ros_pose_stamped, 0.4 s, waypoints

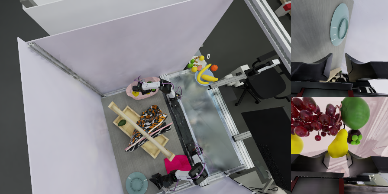R 254 -450 71, -34 -19 -92, -94 1 34, 53. L 477 378 83, 85 15 -50, 49 8 87, 45. Camera 389 -95 1432, -7 -22 -97, -95 30 0
right_pose: {position: {x: 0.2539, y: -0.4505, z: 0.0711}, orientation: {x: 0.702, y: -0.685, z: -0.055, w: 0.189}}
right_gripper: {position: 0.0525}
left_pose: {position: {x: 0.4774, y: 0.3776, z: 0.0835}, orientation: {x: 0.557, y: 0.662, z: 0.385, w: 0.321}}
left_gripper: {position: 0.0449}

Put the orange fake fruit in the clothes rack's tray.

right_pose: {position: {x: 0.2568, y: -0.4423, z: 0.2104}, orientation: {x: 0.716, y: -0.678, z: 0.067, w: 0.150}}
right_gripper: {position: 0.0260}
left_pose: {position: {x: 0.4773, y: 0.3776, z: 0.0835}, orientation: {x: 0.557, y: 0.662, z: 0.385, w: 0.320}}
left_gripper: {position: 0.0461}
